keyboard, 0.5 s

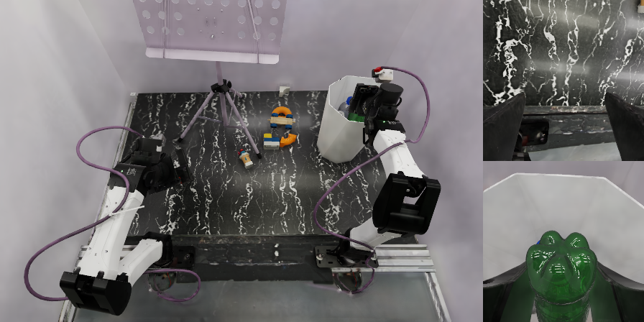R 399 697 658, 7 32 95, 100 3 -8, 50. L -220 761 383, 14 84 52, 94 -28 19, 92. Camera 950, -2 86 51, 100 2 0

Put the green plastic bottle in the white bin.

R> r1 x36
